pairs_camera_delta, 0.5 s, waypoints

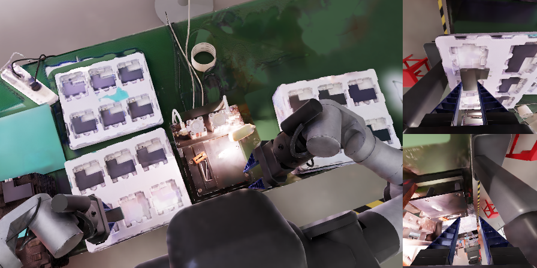R 134 123 909, -40 48 78, 26 88 -41, 46. L -258 233 920, 11 21 97, -35 -91 24, 38. Camera 1085, 0 -26 -97

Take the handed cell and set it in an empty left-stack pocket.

R: position x=+73 y=-24 z=+7 rotation rx=-0.2 ry=+0.4 rz=+0.5 grip=-1 | L: position x=-13 y=+13 z=+5 rotation rx=+0.1 ry=+0.5 rz=+0.1 grip=-16
